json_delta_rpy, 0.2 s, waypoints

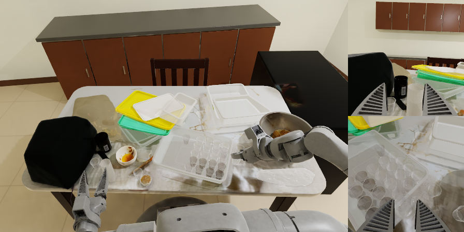R 452 -273 129, 55 21 -81, 35 -94 0, 41. L 407 334 152, 100 4 -1, 4 -100 4, 74. Camera -112 41 914, 73 -5 -68, -9 -100 -3

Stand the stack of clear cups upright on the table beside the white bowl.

{"right": {"position": {"x": -0.1, "y": 0.1, "z": -0.1}, "grip": 0.34}, "left": {"position": {"x": 8.2, "y": -0.7, "z": 6.5}, "rotation": {"roll": 0.3, "pitch": 8.3, "yaw": 5.3}, "grip": 0.59}}
